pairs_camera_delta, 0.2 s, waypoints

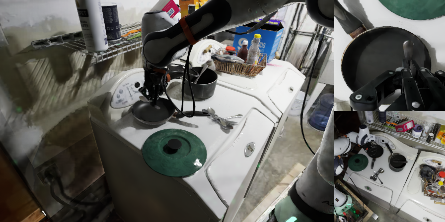R -55 -33 806, -4 81 59, -77 35 -53, 9. Camera 548, 2 -81 -58

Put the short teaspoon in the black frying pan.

position x=-18 y=+26 z=+32 rotation rx=+0.0 ry=-1.0 rz=-2.6 grip=-9
